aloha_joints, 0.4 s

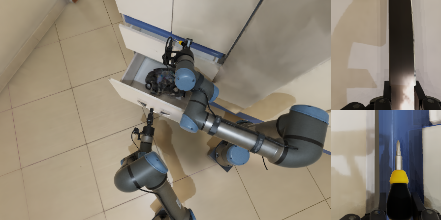R joints -70 -83 -100 -59 36 -24, 590 -458 542, 54 -67 -51, 18 -50 85, 27. L joints -105 -148 -108 76 52 -91, 560 -159 178, 60 -80 0, 0 0 100, 23. Camera 293 -14 1269, 18 -19 -97, -71 -70 0
[-1.841, -2.577, -1.892, 1.325, 0.911, -1.588, 0.26, -1.214, -1.449, -1.750, -1.024, 0.622, -0.421, 0.31]

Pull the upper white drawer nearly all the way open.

[-1.841, -2.577, -1.892, 1.325, 0.911, -1.588, 0.00, -1.224, -1.455, -1.754, -1.004, 0.627, -0.435, 0.00]
